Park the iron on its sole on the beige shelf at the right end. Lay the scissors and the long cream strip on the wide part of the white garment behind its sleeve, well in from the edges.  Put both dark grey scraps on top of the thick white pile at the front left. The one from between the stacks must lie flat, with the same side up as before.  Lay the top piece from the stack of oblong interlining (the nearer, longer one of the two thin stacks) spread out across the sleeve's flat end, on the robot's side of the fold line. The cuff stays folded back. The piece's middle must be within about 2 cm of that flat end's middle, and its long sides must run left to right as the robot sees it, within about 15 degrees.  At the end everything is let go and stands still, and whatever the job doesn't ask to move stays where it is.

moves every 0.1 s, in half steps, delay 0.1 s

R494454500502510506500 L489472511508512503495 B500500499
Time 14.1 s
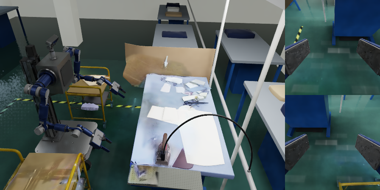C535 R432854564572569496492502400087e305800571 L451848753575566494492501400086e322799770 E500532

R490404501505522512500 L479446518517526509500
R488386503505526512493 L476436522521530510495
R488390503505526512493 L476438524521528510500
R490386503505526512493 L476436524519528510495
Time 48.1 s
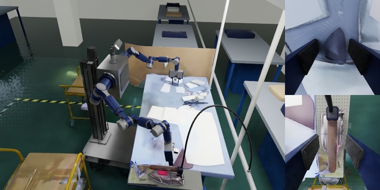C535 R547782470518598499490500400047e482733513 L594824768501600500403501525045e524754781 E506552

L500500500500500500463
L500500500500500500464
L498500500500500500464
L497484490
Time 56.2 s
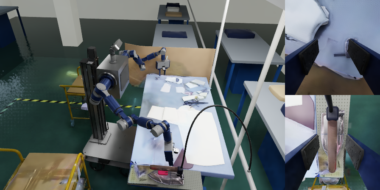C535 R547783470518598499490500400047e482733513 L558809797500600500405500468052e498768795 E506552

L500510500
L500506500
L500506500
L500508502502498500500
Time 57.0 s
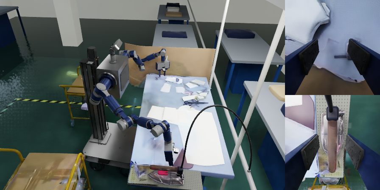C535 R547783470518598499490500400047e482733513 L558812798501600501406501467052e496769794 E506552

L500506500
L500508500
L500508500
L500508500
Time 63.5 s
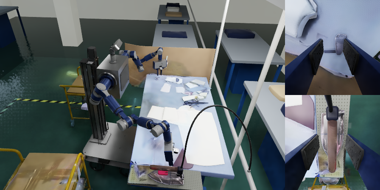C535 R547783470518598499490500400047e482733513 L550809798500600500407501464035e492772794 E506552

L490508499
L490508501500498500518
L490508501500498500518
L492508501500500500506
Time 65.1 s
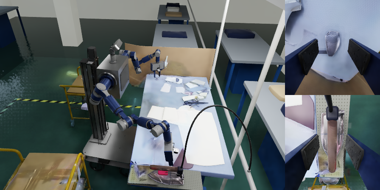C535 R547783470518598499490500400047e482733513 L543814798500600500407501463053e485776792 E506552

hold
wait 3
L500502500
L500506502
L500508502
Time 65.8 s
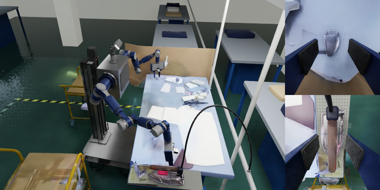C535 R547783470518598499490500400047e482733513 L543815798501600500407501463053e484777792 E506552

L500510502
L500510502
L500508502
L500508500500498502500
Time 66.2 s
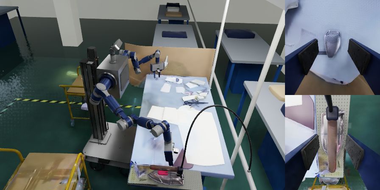C535 R547783470518598499490500400047e482733513 L543817799501600501407501463053e484777792 E506552

L500508500
L500508502
L500508502
L500508500
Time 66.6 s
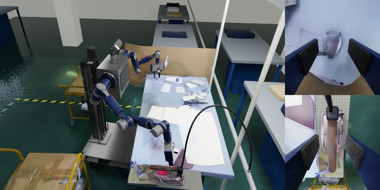C535 R547783470518598499490500400047e482733513 L543818799500600501408501462053e483777792 E506552

L498508500
L500508500
L500510500
L500510500
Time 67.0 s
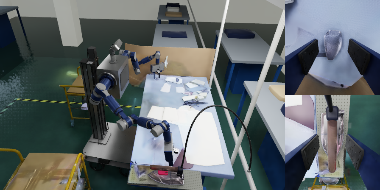C535 R547783470518598499490500400047e482733513 L543820799500600501408501462053e483778792 E506552

L500508500
L500508500
L500508500
L498506500
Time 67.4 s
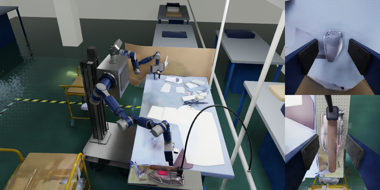C535 R547783470518598499490500400047e482733513 L543822799500600501408501462053e482778791 E506552

L500506500
L500508500
L500508500
L500506500
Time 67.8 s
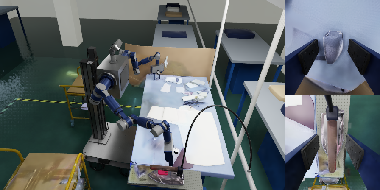C535 R547783470518598499490500400047e482733513 L543823799500600501408501462053e481779791 E506552

L500506500
L500508500
L500508500
L500500500
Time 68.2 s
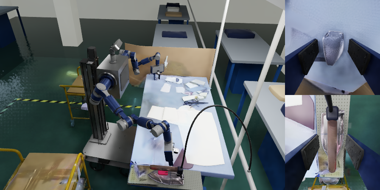C535 R547783470518598499490500400047e482733513 L543824799500600501408501462054e481779791 E506552

hold
hold
L500498500
L500496498
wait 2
L500498502500500500460
L500498502500500500460
L500486500500500500467
L500470500500500500473
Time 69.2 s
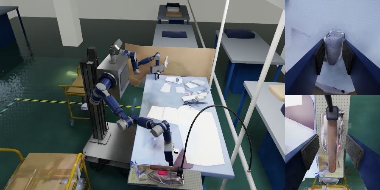C535 R547783470518598499490500400047e482733513 L543824799500600501408500462027e481779791 E506552

L500444502500500500473
L502424502500500500473
L504416502
L502416502
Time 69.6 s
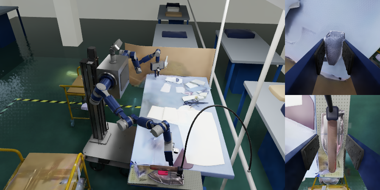C535 R547783470518598499490500400047e482733513 L543812799499600500408499462027e486775793 E506552

L502418502
L502416502
L502452500
L502488500
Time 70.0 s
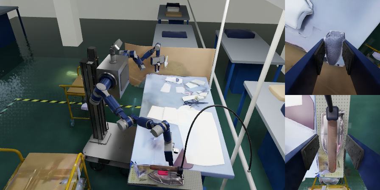C535 R547783470518598499490500400047e482733513 L543796799499600500408499462027e494769795 E506552

hold
hold
L510504497e504500498
L537516487496500498490e517496494
L570530477492500499490e533492486
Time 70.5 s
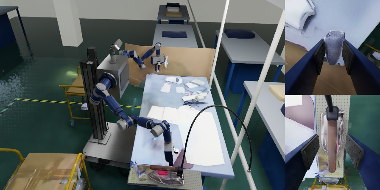C535 R547783470518598499490500400047e482733513 L545795799500600500408500462027e496767795 E506552

L595542468490498501490e548486480
L609552465494498501490e556482477
L611554469e557478475
L602550476504502500490e555476473
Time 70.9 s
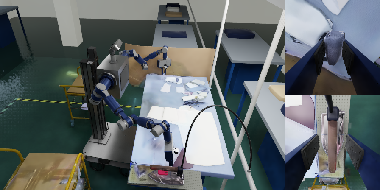C535 R547783470518598499490500400047e482733513 L565805793499600495408497461027e505764792 E506552

L587542484508502499490e549474476
L567530490508502497490e538478481
L540516495506502497490e523486489
L514504498e509494495
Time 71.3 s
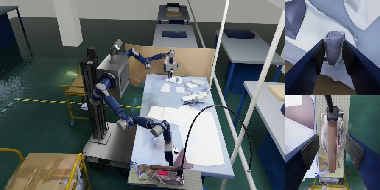C535 R547783470518598499490500400047e482733513 L581813789500600499408500462027e514760787 E506552

L504500500
hold
hold
hold
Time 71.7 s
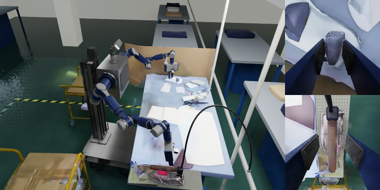C535 R547783470518598499490500400047e482733513 L582814789500600500407500462027e515759787 E506552

L500504500
L502508502500498502490
L500512500
L500512500
L500510500
L500510500
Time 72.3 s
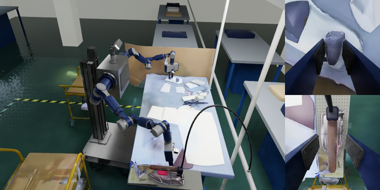C535 R547783470518598499490500400047e482733513 L583815789500600500408500461027e515760786 E506552

L500506500
L500504500
L500502500500500500520
L500502500500500500520
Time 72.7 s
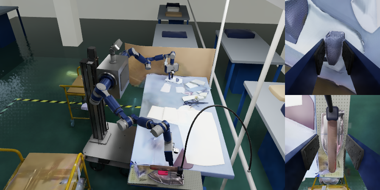C535 R547783470518598499490500400047e482733513 L583816789500600500408500461030e515760786 E506552

L500500500500500500512
hold
hold
hold
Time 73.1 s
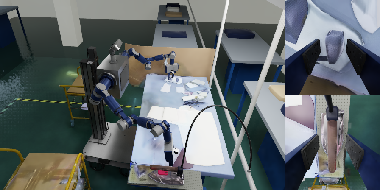C535 R547783470518598499490500400047e482733513 L583817789500600500408500461046e515760786 E506552

L500486500
L500470500
L500452500500500500491
L502440500500500498491
L502434500500500498487
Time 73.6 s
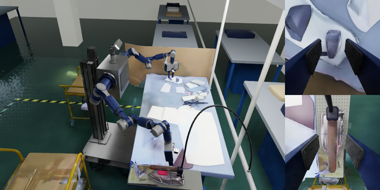C535 R547783470518598499490500400047e482733513 L582810789500600500408500462040e517758786 E506552

L500434500500500500489
L502462500
L502490500
hold
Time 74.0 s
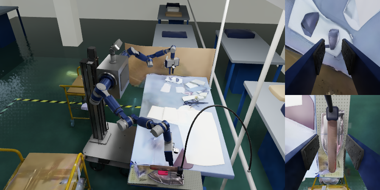C535 R547783470518598499490500400047e482733513 L583799789500600500408500462029e519754786 E506552

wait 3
L501524458504526500500e499518488
L494578352506582501500e495558458
L466616262500620502500e486584437
L449594290494600501500e482572448
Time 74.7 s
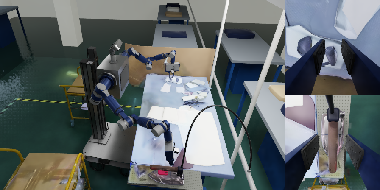C535 R547783470518598499491500400047e483733513 L581810770501600504400501500028e518759783 E506552

L467542405494542503500e489532475
L492510485500506502500
hold
hold
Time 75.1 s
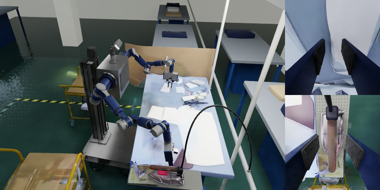C535 R546783469518598499490500401047e482733512 L576819748500600500405500532028e517767776 E506552

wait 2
L502502502
L504506501
L504508501498498498500
L502508502
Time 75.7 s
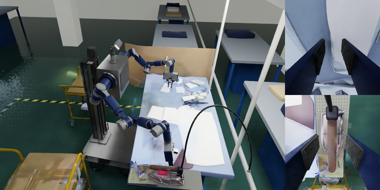C535 R546783469518598499490500401047e482733512 L577820749500600500405500531028e517767776 E506552

L502508504
L502508502
L500508500
L500508500
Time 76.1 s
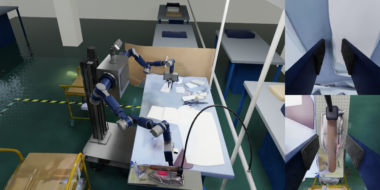C535 R546783469518598499490500401047e482733512 L577821749501600499405501531028e516768776 E506552

L500510500
L500510500
L500508500
L500508500
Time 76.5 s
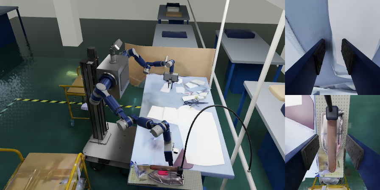C535 R546783469518598499490500401047e482733512 L577822749501600500405501531028e516768776 E506552

L500510500
L500510500
L500500500
L500500500
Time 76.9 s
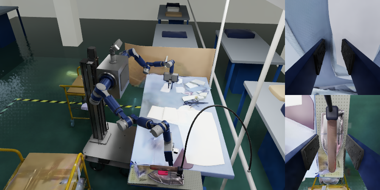C535 R546783469518598499490500401047e482733512 L578823749501600499405501531028e516769777 E506552

L500502500
L498498500
L498496500
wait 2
L500500500500500500471
L500502500500500500471
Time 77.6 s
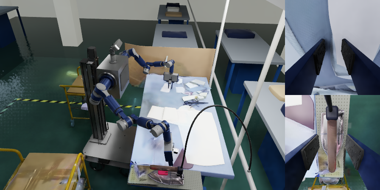C535 R546783469518598499490500401047e482733512 L577823749501600500405501531018e516769777 E506552

L502502500500500500492
L500500500500500500492
L500500500500500500492
L500486500
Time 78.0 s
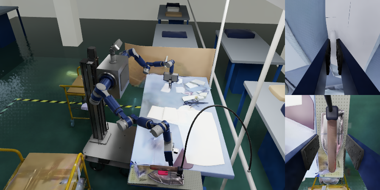C535 R546783469518598499490500401047e482733512 L577823749501600500405501531009e516768776 E506552

L500470500
L500434500
L502402500
L504390501
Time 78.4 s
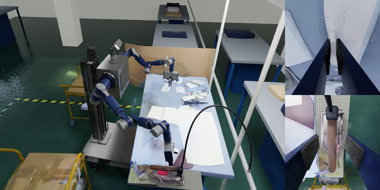C535 R546783469518598499490500401047e482733512 L577814749500600500405500531009e518766776 E506552

L502390500
L486398471500484500492
L473410443500468500492
L467414429500466498492
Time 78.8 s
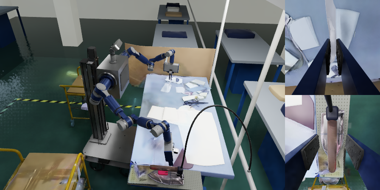C535 R546783470518598499490500400047e482733512 L575792746500600500402500521009e526757772 E506552

L468416433500466498492
L483450460498482500492
L497486488e506490497
Le499496510
